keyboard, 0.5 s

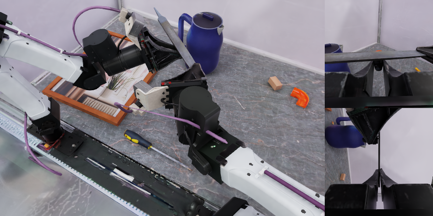R 76 416 452, -9 0 100, -1 -100 0, 4. L 41 433 541, 94 -28 20, 19 -7 -98, 19. Camera 716, 0 78 62, 100 0 0

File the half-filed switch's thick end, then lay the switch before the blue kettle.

R> x4 L> a15 w42 i6 q8 j2 x19
